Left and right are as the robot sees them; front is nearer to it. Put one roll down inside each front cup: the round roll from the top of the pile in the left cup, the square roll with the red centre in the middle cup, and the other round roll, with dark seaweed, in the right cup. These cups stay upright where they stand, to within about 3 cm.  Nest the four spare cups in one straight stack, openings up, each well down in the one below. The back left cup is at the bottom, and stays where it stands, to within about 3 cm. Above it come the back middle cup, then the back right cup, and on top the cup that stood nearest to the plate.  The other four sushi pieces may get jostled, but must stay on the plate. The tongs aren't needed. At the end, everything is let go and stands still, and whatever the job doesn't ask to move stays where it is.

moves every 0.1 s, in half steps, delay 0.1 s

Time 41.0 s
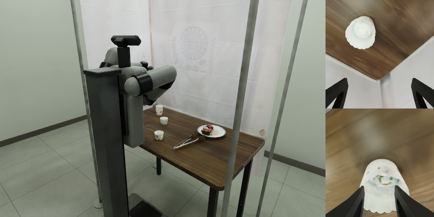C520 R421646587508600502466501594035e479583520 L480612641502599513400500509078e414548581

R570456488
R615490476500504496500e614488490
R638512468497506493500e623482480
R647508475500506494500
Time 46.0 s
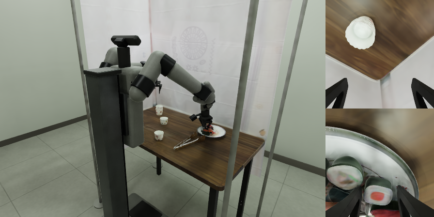C520 R572653558508600502480500598039e545564480 L480612641502599513400500509078e414548581

R504502499498500501492
R503502497497500499493
R502502495497500499493
R503502497499500498494
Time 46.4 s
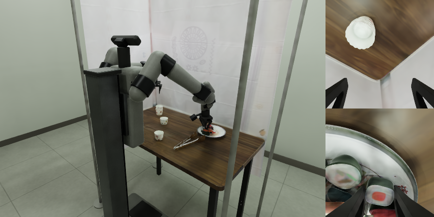C520 R573653558508600502480500598034e545565480 L480612641502599513400500509078e414548581

R501502497499500498504
R500502496498500501490
hold
R500500500500500500504
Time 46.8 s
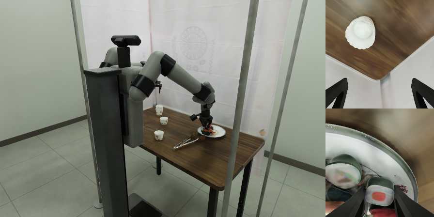C520 R573653558509600502480500598033e544565480 L480612641502599513400500509078e414548581

hold
hold
R497474499
R495448498
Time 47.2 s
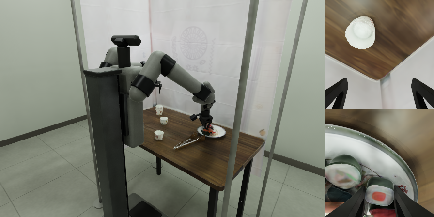C520 R572653558508600502480500598033e545564480 L480612641502599513400500509078e414548581

R486428503
R488416513
R450436530
R415462540
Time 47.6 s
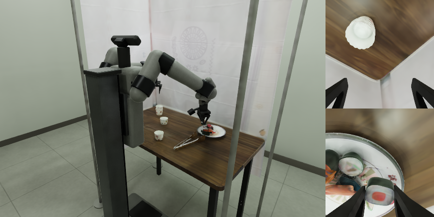C520 R568642559508600501480500598033e546559477 L480612641502599513400500509078e414548581

R392476547
R384478554501500502500e491518525
R383472559e488520535
R384474560
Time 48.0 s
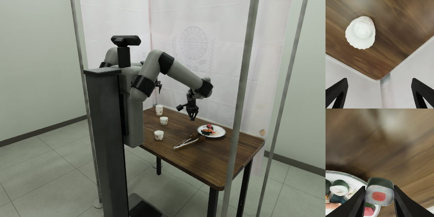C520 R547638567508600500482501598033e545560480 L480612641502599513400500509078e414548581

R383484552
R381482553502500499500
R383484557
R380492556
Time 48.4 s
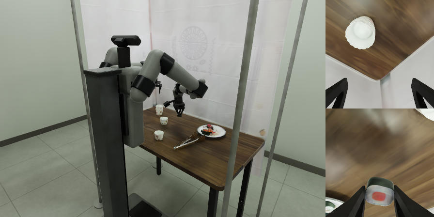C520 R525635577509600501483501599033e540563489 L480612641502599513400500509078e414548581

R387502553e454504574
R398510546e450500571
R427504537
R446492536504502500500
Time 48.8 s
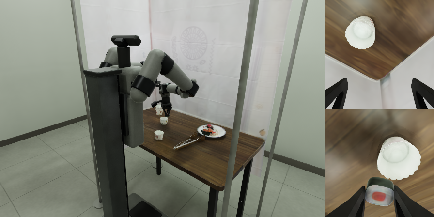C520 R504638585509600499482502598033e532566501 L480612641502599513400500509078e414548581

R475496518
R495498509
R503500503
R503500503
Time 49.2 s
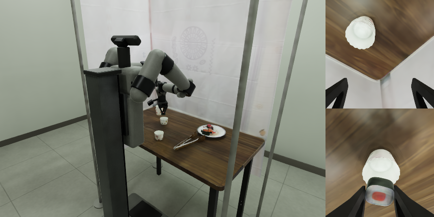C520 R498637588508600501483501599033e529566505 L480612641502599513400500509078e414548581

Re500490504
Re500490504
R499496503
R500492504
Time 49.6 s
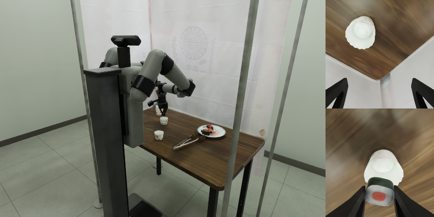C520 R499638587509600500483502599033e529566506 L480612641502599513400500509078e414548581

R500494504
R499496503
hold
hold
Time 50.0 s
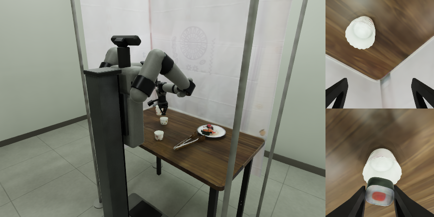C520 R499637588509600500483501599033e529566506 L480612641502599513400500509078e414548581

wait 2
R501522504
R506542509
R506548504
R504544499
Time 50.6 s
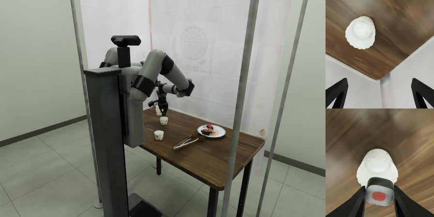C520 R500641590509600501484500599033e528566507 L480612641502599513400500509078e414548581

R499536498
R499534498e491506506
R500528496e493500505
R500518496498498501490
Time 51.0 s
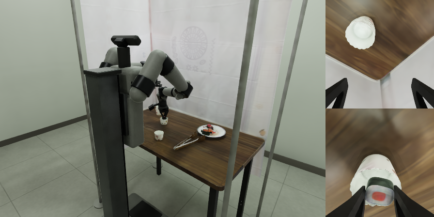C520 R500647590509600501484500599033e526569508 L480612641502599513400500509078e414548581

R499508498498498501514
R499504498498498501506
R499504496
R500504496
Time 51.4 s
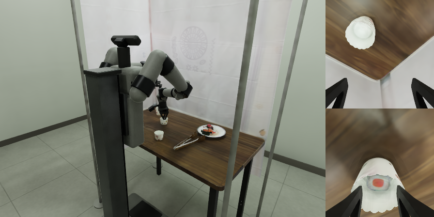C520 R500649590509600501483501599041e525569508 L480612641502599513400500509078e414548581

R501504497
R501504497
R501504497
hold
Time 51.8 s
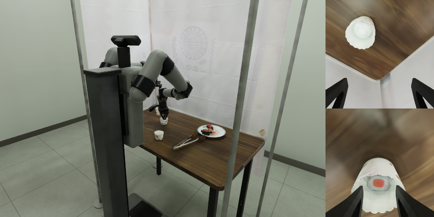C520 R500649590509600501483501598039e526569508 L480612641502599513400500509078e414548581

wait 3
R499472498500500500494
R497444497500500500494
R528438483501514497500
R569452467500528494500
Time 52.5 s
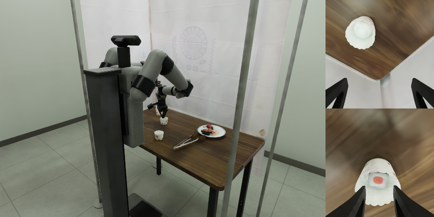C520 R498643589507600501483500599033e527567507 L480612641502599513400500509078e414548581

R608478441496538491500
R621488431496544491500
R622488428494546491500
R620488429495546493500e538464444
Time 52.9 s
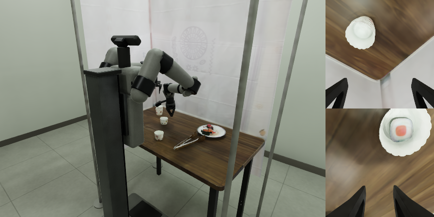C520 R517638579512599498510501600033e536561498 L480612641502599513400500509078e414548581

R619486432497544493500e533464446
R622484433500544489500
R619494430499544492519
R617500433499546492519
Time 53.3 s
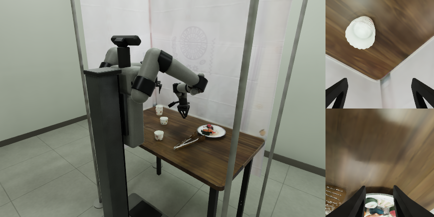C520 R540636565514598490540503591037e542556488 L480612641502599513400500509078e414548581

R611508437499544492511
R602520436497540493500
R576524447497530497500
R556520461499522496500
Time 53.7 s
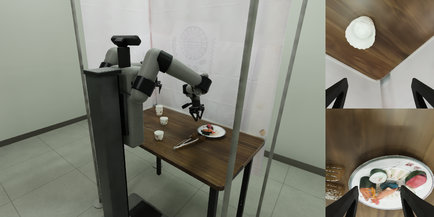C520 R560637555516598485564501577051e544555482 L480612641502599513400500509078e414548581

R527510481499512498500
R509506490
R502502495
R502502495
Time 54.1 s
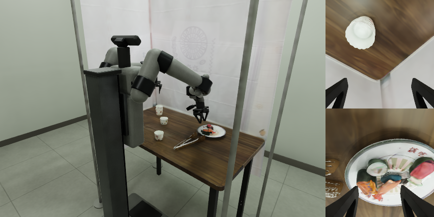C520 R565638552516597484569501572051e545556480 L480612641502599513400500509078e414548581

R502502495
R502502495
R502502495
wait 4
R502522495500500500494
R506544489500500500494
